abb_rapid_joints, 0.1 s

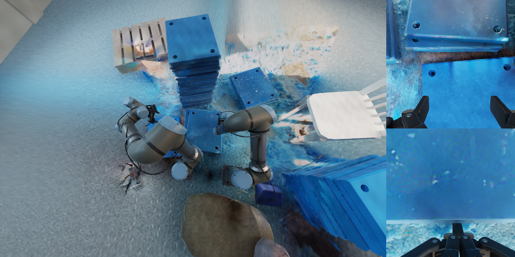R joints -69 -141 -119 -12 89 -70, 510 -161 80, 0 -1 -100, 100 2 0, 1. L joints -34 -106 -106 -73 78 142, 426 501 395, 3 -34 -94, -100 -9 0, 88. Camera 75 74 1317, 29 9 -95, 12 -99 -6
T_ROB_R: MoveAbsJ [-68.7,-140.5,-119.2,-11.6,88.7,-70.4], vmax, fine, tool0;
T_ROB_R: g_MoveTo 0.6;
T_ROB_L: MoveAbsJ [-34.0,-105.6,-105.7,-73.0,77.9,142.0], vmax, fine, tool0;
T_ROB_L: g_MoveTo 87.6;

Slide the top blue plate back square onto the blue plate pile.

T_ROB_R: MoveAbsJ [-68.1,-140.1,-121.4,-9.8,88.8,-69.7], vmax, fine, tool0;
T_ROB_R: g_MoveTo 0.0;
